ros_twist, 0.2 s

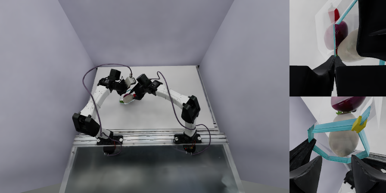R 294 117 204, 30 58 -76, -49 -59 -65, 48. L 322 175 208, 37 -42 -83, -86 -50 -13, 1. Camera -152 13 951, 50 1 -87, -1 -100 -2

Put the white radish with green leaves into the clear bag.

right_twist: {linear: {x: 0.000, y: -0.001, z: 0.003}, angular: {x: 0.00, y: 0.00, z: 0.02}}
right_gripper: {position: 0.042}
left_twist: {linear: {x: 0.000, y: 0.000, z: 0.000}, angular: {x: 0.00, y: 0.00, z: 0.00}}
left_gripper: {position: 0.000}
